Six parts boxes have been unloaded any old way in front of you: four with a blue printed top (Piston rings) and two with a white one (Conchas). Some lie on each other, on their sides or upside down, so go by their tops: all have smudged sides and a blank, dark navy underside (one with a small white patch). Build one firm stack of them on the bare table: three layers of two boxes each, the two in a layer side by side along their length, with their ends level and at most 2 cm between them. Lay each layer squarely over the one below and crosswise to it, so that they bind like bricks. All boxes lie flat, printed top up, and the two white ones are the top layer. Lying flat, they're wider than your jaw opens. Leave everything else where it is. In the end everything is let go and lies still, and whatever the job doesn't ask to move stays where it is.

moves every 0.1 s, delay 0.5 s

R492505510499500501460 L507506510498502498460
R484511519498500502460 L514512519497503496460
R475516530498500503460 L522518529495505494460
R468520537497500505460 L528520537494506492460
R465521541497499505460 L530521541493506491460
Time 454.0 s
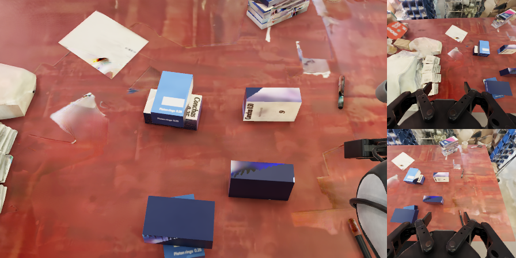C555 R581646339502588547600499498089e559600190 L400641344501587550600500498090e412602193

R473514531497500504460 L522512533495505493460
R474511532497500504461 L521510533495505493461
R472509534498500505477 L522509534495505492476
R468510538498500506490 L525511537495506491491
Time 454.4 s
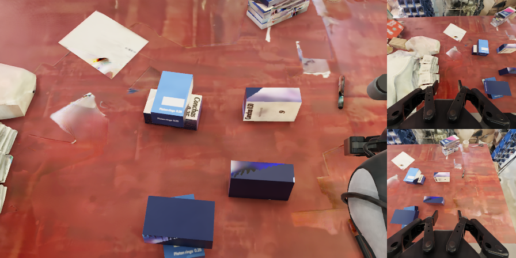C555 R577650344500589546600501498049e561596194 L404647348504588547600497495049e410597198

R474507531498500505500 L520508530496505493500
R473509532497501504500 L520510532495505493500
R472509535497501505500 L522511535495505493500
R467511539498501505500 L525513539495506492500
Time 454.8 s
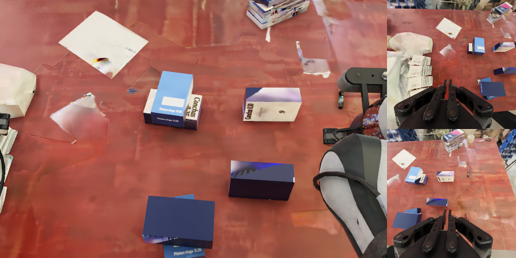C555 R571656351498590544600503499005e563589203 L410652356511590542599492492005e406588209

R473508532498500504500 L520509532496505493500
R473510533498500505500 L520511534496505493500
R471511535498501505500 L522512536496505493500
R468512539498501506500 L525513539495505492500
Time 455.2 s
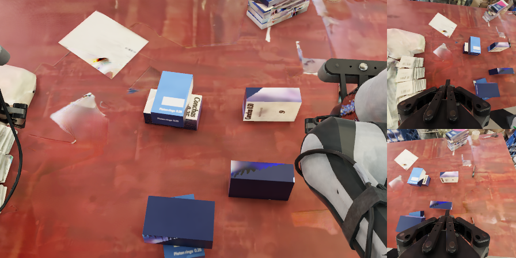C555 R563660360494591541600507499000e565582215 L417657365519591536598484489000e403581222

R473509532498501505500 L519509532497504494500
R472510534498501505500 L520511534496504494500
R471511536498501505500 L522512536496504493500
R467513540498501506500 L525514539495505492500
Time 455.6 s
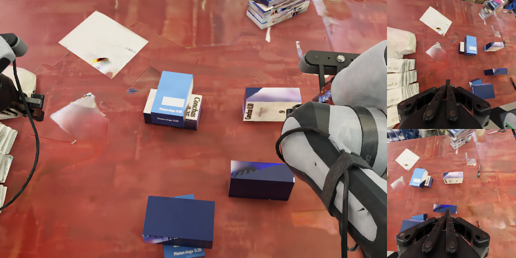C555 R557665368491592539599510499000e565577226 L423662373527592530596477486000e403576236

R472509532498501505500 L519511531496504494500
R472511534498501505500 L520512533495504494500
R470512536498501505500 L522513534495504493500
R467513539498501506500 L525514537494505492500
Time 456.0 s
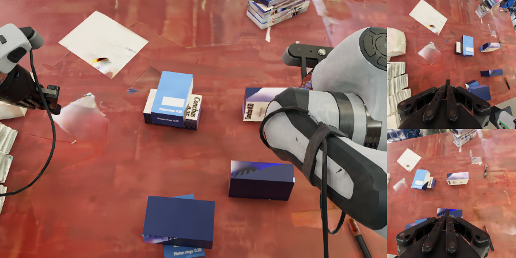C555 R550669376488592537599514499000e565574238 L429667381533591525594470484000e404574249

R472509532499501505500 L519510531495504494500
R472511534499501505500 L520512533495504494500
R470512536499501505500 L523513535495504493500
R467513539498501506500 L526514538495505492500
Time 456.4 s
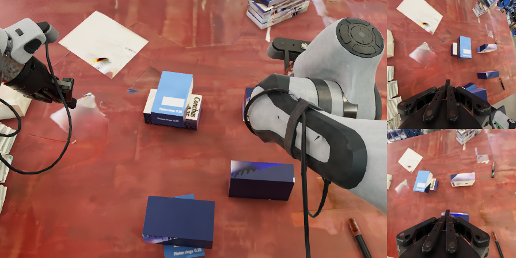C555 R543674383485593534599517498000e564573250 L435672389539590520592464483000e408574263

R472509532499501505500 L519511531496504494500
R472511535499501505500 L519513534496504494500
R470512537499502506500 L521513535495504493500
R467514540498502506500 L524515538495504491500
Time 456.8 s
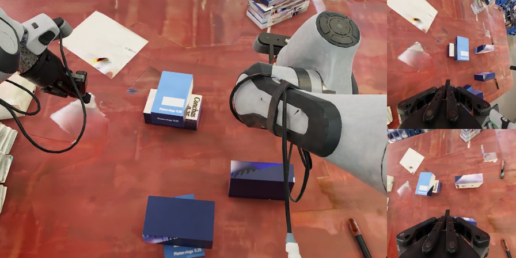C555 R536679391482593532598520498000e562574261 L441677397545588513589457483000e413576276

R472510532499502505500 L517511532496503493500
R471512534498501505500 L517513534496503493500
R469513536498501506500 L520514535495503492500
R466514539498502507500 L524514538495504491500
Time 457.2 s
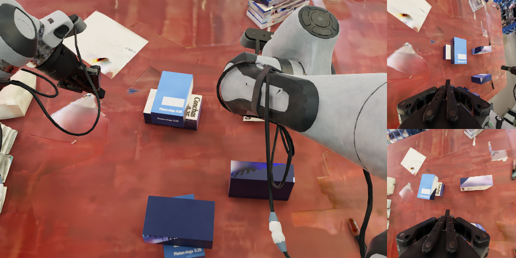C555 R530683399478593531597523498000e561576272 L447683404550586507586451483000e418581288

R472510532499502506500 L518511532496503493500
R471512533498501506500 L519514534496503493500
R470513534498501506500 L522514535495503492500
R468513535498501506500 L523514536495502491500
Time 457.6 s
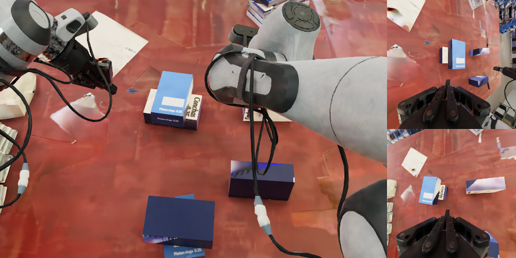C555 R524688406476593529597526497000e559579281 L452687411555584502583446484000e421587298

R472511530498501505500 L519511532496501493500
R475512526498501505500 L516512529496501494500
R478511522498501505500 L514510524496500494500
R480509519498501505500 L513507521496500494500
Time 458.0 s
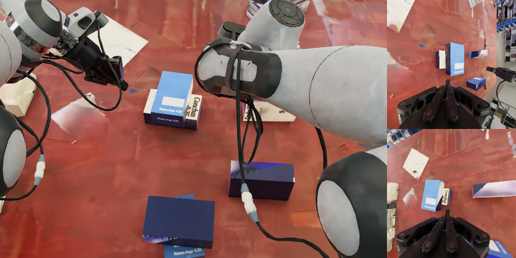C555 R516693415472592528595530496000e557585291 L458693420560580496579440485000e423596311

R482507517498501504500 L511505519496499495500
R484505515498501504500 L509504516497499496500
R485503513498501504500 L509502515497499496500
R486502511499501504500 L508500513497499496500
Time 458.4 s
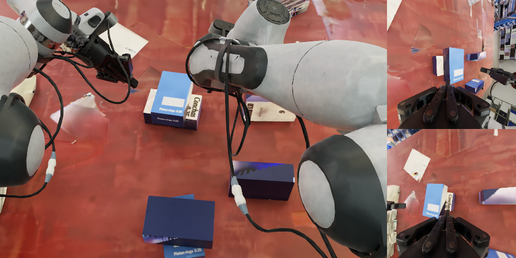C555 R511699422470592527594533495000e555590299 L463699427564577492575436485000e423606319

R486501510499501504500 L508499512497499496500
R486501510499501503500 L507499512498499496500
R487501510499501503500 L507499511498499496500
R488499508499501503500 L505498509498499496500
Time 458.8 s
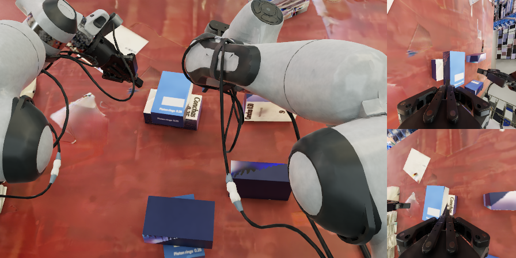C555 R508702425469591526594534495000e554593303 L465703430565575490574434486000e423612323

R490498506499501503500 L504496507498499497500
R491496505499501503500 L503494506498499497500
R491495504499501503500 L503493505499499497500
R492495503 L503493504499499497500
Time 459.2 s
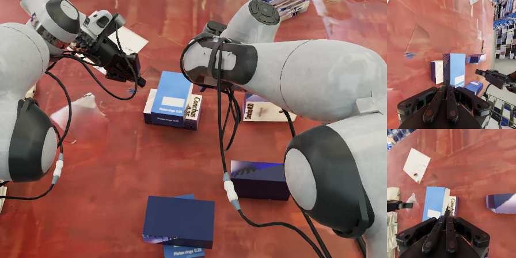C555 R506704427468591526594535494000e553595305 L466705432566574489573433487000e423616326

R492495503 L503493504499499497500
R493496503 L502495503
R495498502 L501497503
R498500502 L501499502
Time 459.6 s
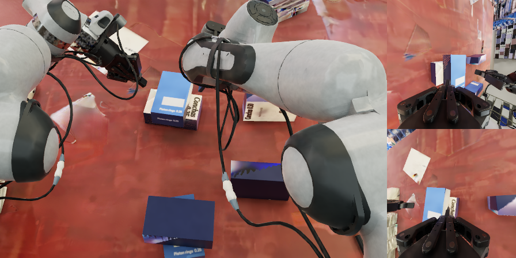C555 R506705428467591525593535494000e553596306 L467705433567574488573432487000e422618327

hold
hold
hold
hold
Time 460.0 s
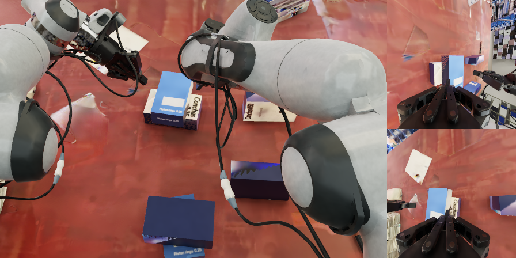C555 R504703429466590525593537493000e553597307 L467704434568572488571431488000e422619327

hold
hold
hold
hold
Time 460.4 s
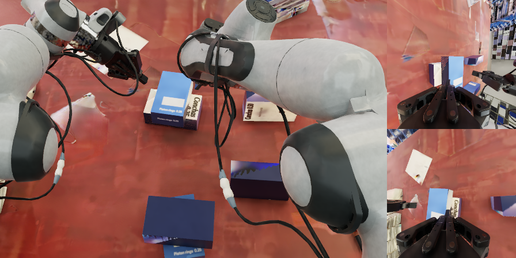C555 R504704429465590525592537493000e553597307 L467704434569572488571430488000e422620328

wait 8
R501512499 L500512500
R501524499 L501525500
R502538501 L501539502
R502549504 L502550504
R499546506 L506547506501500500500
R495538508 L509538507
R489523509 L512523507503501500500
R483511511 L515512506503502500500
R478503510503499500500 L520504503503502499500
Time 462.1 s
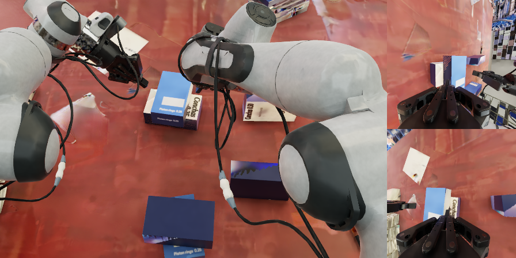C555 R504710429466591524592537492000e553600309 L467711434568572487571431490000e422622329

R474500509503499501500 L523501501503501499500
R471499507503499501500 L526501499503501498500
R469499506502499502500 L527500497502500497500
R471490505 L525490496501500497500
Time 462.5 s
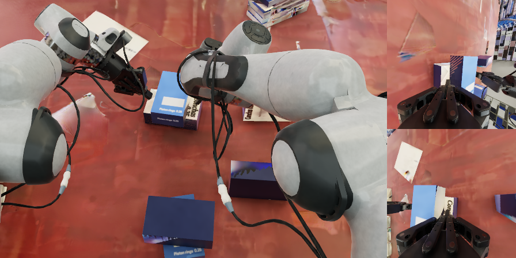C555 R503720429466591523592537491000e552604313 L470720433568572487571431491000e423627331

R471480505 L524480495501500497500
R461468494502493502500 L514467482501494497500
R451458483501486502500 L504455467501487497500
R444463472501481501500 L496458453500483497500
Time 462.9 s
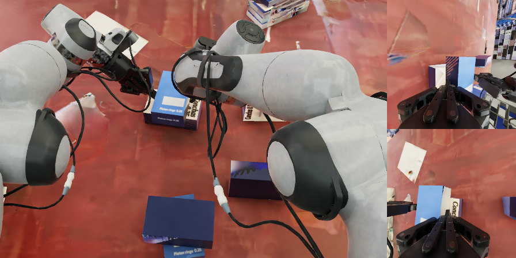C555 R500719430465590524592538492000e551605314 L474720434568572487571430490000e424627331

R441473465501477501500 L493464442499481497500
R444485465501478500500 L496473438499483496500
R445496463501478500500 L499482436500484496500
R446501461501477500500 L501487437501484496500
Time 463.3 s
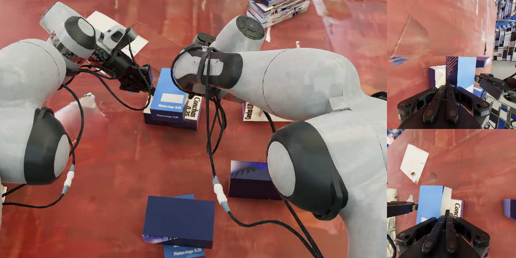C555 R498715431463590524592539494000e551605313 L473717435569572491572431491000e424624329

R449503462501478500500 L504488442501486497500
R447503461501478500500 L504486443501486497500
R446503459500477500500 L503485444502486497500
R447503460500479500500 L504484449503487497500
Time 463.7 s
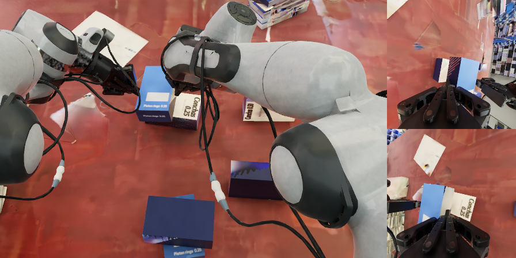C555 R487707425458589517591540512000e550601310 L462710425569572506572431508000e422603317

R445505459500478501500 L503484450503487497500
R443506458500476501500 L501485451503486498500
R446508461500478501500 L504484458503488498500
R444510460499477500500 L502484459503487498500
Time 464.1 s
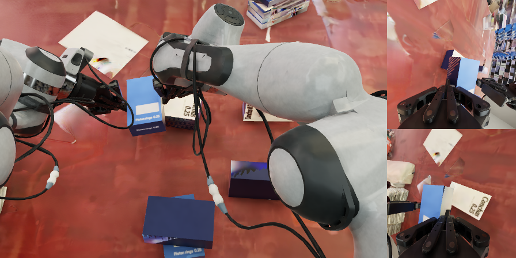C555 R480707418457590510588539526000e550601310 L455711414567572517569431521000e420592307

R442513460499476500500 L500483460504485498500
R445513463499478500500 L503483467505488498500
R443515461498477500500 L501482466505487499500
R442516459498476500500 L499481466505486498500
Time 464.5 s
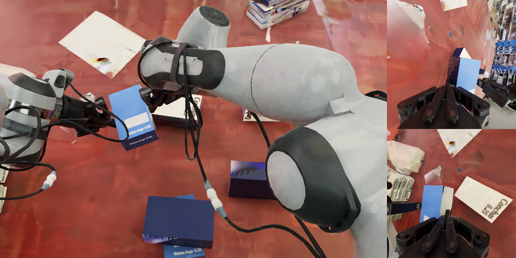C555 R470707409455589502581539544000e548601310 L447712400562573530563431535000e418584295

R446516462498478500500 L503480472505488498500
R444517459498478501500 L501480472505488498500
R445517459498478501500 L501480475506488498500
R448518460498479500500 L503479478506489498500
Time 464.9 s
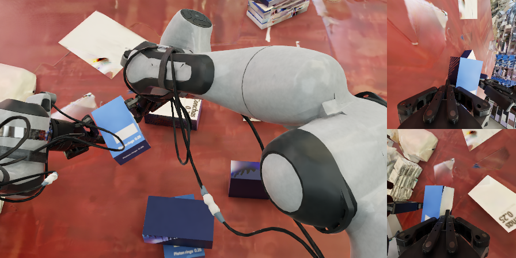C555 R461708402456590494572539558000e546603311 L440715389555573541556432547000e416580286

R457515466498484500500 L509477487506494498500
R463520470498487500500 L513481495507498498500
R469523474498490500500 L517485502507500498500
R472525475498491500500 L517488505507501498500
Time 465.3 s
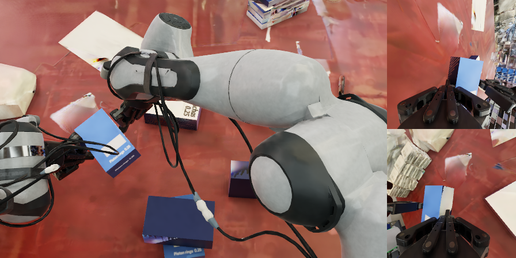C555 R451710395458590487560539570000e543606312 L433717378545574550547433557000e415577279

R473525476498491500500 L517490507507502498500
R473523476498492500500 L517490509507502499500
R473521477498492500500 L517491510507503499500
R473519477498493500500 L517492511506503498500
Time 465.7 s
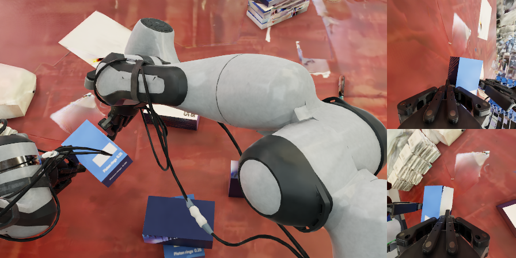C555 R446713391459590482552538576000e540609313 L430719372540574554541433562000e414576276

R473518476498493500500 L517493512506503498500
R473517476499493500500 L517493512506503498500
R474514476499494500500 L517491513507503498500
R475512477499494500500 L517489514507504498500
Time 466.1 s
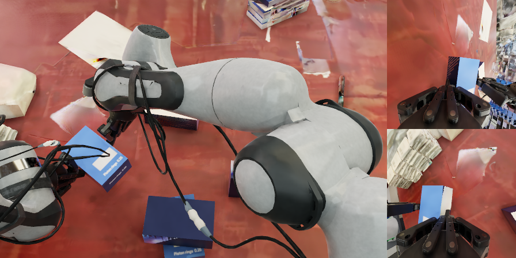C555 R445717390460590481550539578000e539611315 L429720370538574555540433563000e414576276

R475509478499495501500 L517486515507504498500
R475508479499495501500 L517485516507504498500
R475507479499495501500 L517484516507504498500
R475507479498495501500 L517484516507504498500
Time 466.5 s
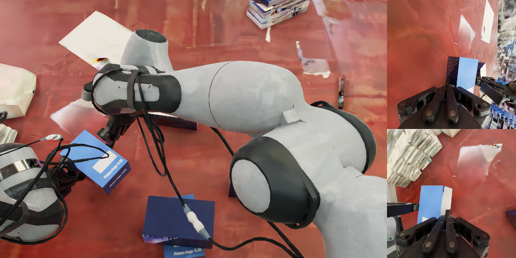C555 R444720390461590480548539579000e538613316 L429723369537574556539433564000e415576277

R476508478498495501500 L517484516507504498500
R476508478498496501500 L517484516507505498500
R476507478498496500500 L517484515507505498500
R476507478498496500500 L517484515507505498500
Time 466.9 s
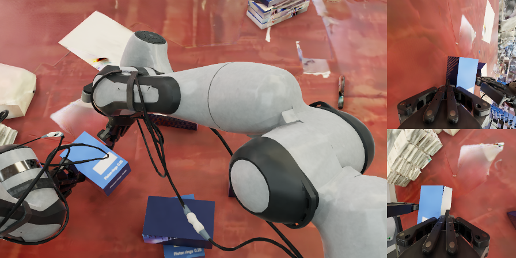C555 R444721389461590480548539579000e538614316 L429723368537574556538433564000e415577279

R476518478498496500500 L515494516506505498500
R476529479498496500500 L513503517506505497500
R477536479498496500500 L512510517506504497500
R477540481498495500500 L511513519506504497500
R477536482499495500500 L510510521506504498500
R478531483499496500500 L511506523507504499500
R479525484500496499500 L511501524507503499500
R480521483500496499500 L512498523507503499500
R479516482500495499500 L512494522507503499500
